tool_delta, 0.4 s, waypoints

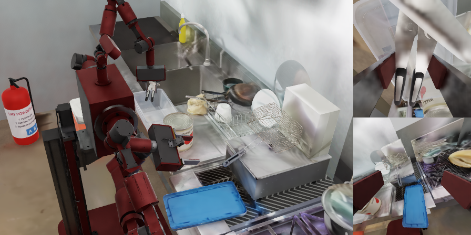R 52 854 1050, 87 37 33, 22 32 -92, 92. L -143 1118 1907, 0 100 -2, 100 0 8, 45. Camera 1291, 0 56 83, 100 0 0

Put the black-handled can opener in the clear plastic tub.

R500500500500500500500 L502501600498500498455
